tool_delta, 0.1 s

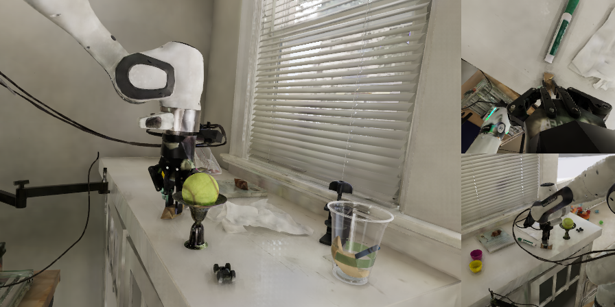R -106 221 668, 0 100 -1, 92 0 -39, 20. Camera 241, 1 13 99, 100 -9 0

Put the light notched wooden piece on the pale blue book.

R505500490500500499480
